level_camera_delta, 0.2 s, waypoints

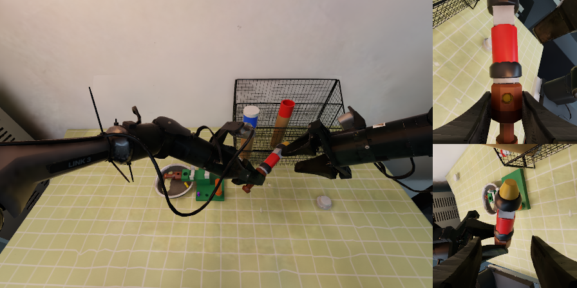R 157 304 242, -68 67 30, 64 74 -20, 49. L 79 356 232, 84 54 -7, 33 -60 -73, 27. Camera 548, -2 73 69, 100 2 0

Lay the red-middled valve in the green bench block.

R515516472522492475508 L445536538528521522473
